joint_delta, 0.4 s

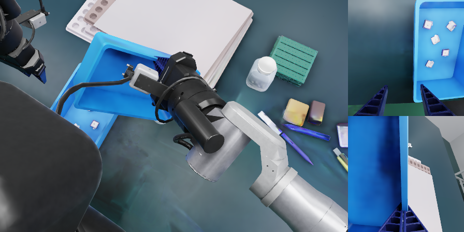R joints -68 -64 66 -126 -46 27 -99, 399 50 279, 37 81 -46, 80 -3 60, 4. L joints -6 79 -2 -128 83 90 43, 245 315 167, 1 -11 -99, 11 -99 11, 47. Camera 125 -171 943, 27 17 -95, 54 -84 0

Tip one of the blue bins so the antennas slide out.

R320501596515247657402496 L499505496500502496499499
